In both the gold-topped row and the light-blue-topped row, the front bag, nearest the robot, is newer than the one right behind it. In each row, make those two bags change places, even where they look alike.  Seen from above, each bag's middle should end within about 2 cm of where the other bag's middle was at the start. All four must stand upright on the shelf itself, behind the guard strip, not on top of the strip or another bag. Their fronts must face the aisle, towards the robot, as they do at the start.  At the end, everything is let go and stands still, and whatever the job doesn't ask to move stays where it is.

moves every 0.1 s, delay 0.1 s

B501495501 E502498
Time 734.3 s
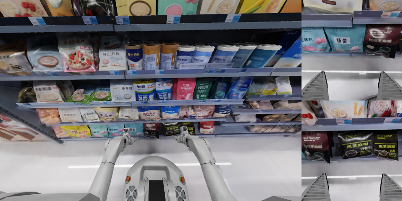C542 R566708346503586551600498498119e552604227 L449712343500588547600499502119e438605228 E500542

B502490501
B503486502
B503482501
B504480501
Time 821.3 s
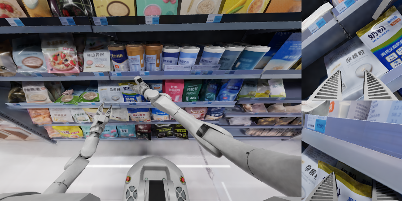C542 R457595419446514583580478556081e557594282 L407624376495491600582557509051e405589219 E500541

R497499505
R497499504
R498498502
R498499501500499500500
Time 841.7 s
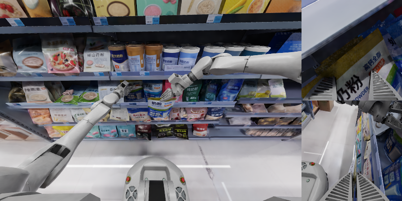C542 R516608370434575504492488599007e617532295 L449605429518517597581553476077e402583267 E500541

L500506483496489499500
L499506484498491499495
L500506483499494498495
L500506482500495498500
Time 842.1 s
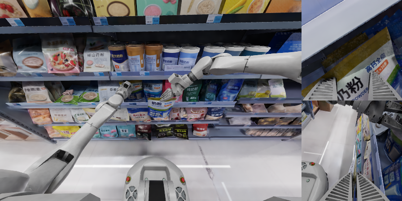C542 R516608370434575504492488599007e617532295 L449605423506519598585551485074e405587264 E500541

L498506485500495499500
L499507486501497500500
L499506485503498500500
L501506483504499500500
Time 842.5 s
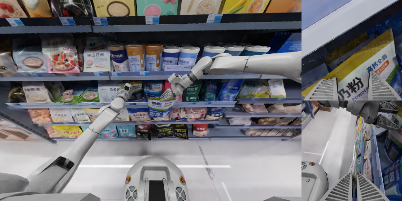C542 R516608370434575504492488599006e617532295 L449605418500516599586550491072e407590259 E500541

L501506488
L505506492502504504500
L507505494503508508500
L505503497501510512500
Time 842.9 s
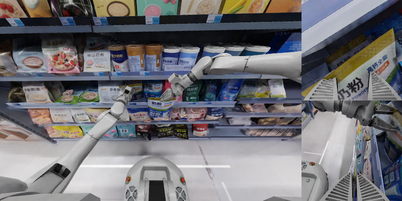C542 R516608370434575504492488599006e617532295 L450606414503512599584553491072e405590255 E500541

L506500500499510514500
L505498502498511514500
L505496502497512513500
L504496501496514511493
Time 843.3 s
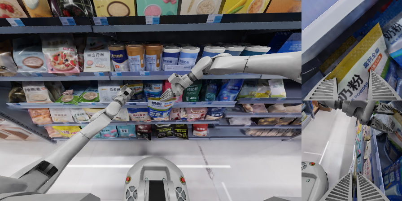C542 R516608370434575504492488599006e617532295 L453607414515515598571567478072e398582256 E500541

L503496501496515510493
L501497502495515509493
L502498502495515509500
L502496501495515508493
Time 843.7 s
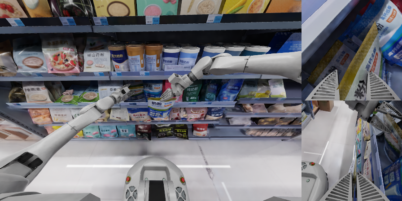C542 R516608370434575504492488599006e617532295 L455609413533526591555573459062e390571260 E500541

L503498500494515508495
L502498501494515508492
L502496501495514508495
L502495501495514507491
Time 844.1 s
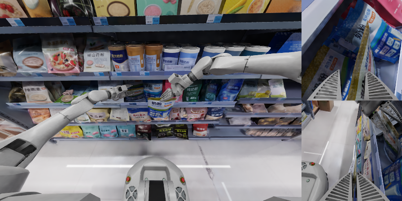C542 R516608370434575504492488599006e617532295 L457611412548539579536573442052e388562265 E500541

L503496501494514507494
L500493504497508505500
L500491504498507504493
L503499499496509505492
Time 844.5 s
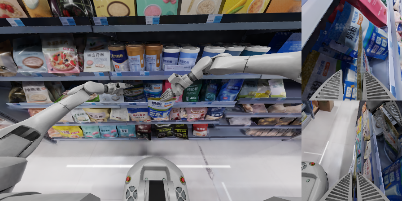C542 R516608370434575504492488599006e617532295 L457612412555550567520570432042e388558273 E500541

L502497501497509505500
L502495502499506503485
L502496501500503501485
L502499499500502501494
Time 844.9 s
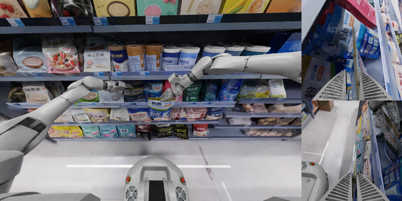C542 R516608370434575504492488599006e617532295 L458612411559556559509568427023e390556278 E500541

L502501498499502501500
L501501498499502501500
L501500499500502501500
L501500499500502501481
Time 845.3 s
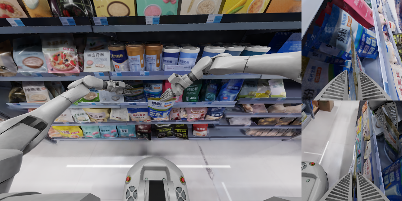C542 R516608370434575504492488599006e617532295 L458613410559557557506567426020e391555279 E500541

L501500499500501500481
L501500499500500500491
L502501498500500500494
L502501497500500500494
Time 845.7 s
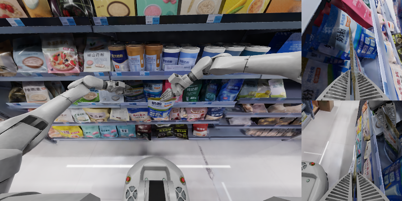C542 R516608370434575504492488599006e617532295 L459614410560557556505567426007e391555280 E500541

L501502498500500500494
L500502498
L500502497
L501503497
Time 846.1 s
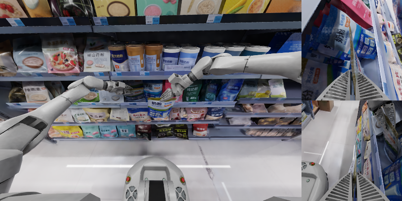C542 R516608370434575504492488599006e617532295 L459614409560557556505567426007e391555279 E500541

L500503498
L500502498
L500502498
L500502499
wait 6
L500491493
L500482488
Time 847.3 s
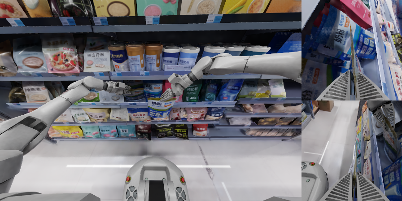C542 R516608370434575504492488599006e617532295 L459614408560558556505567426007e390555278 E500541

L501473480
L501471475
L501474470499500500494
L500476468497500500494
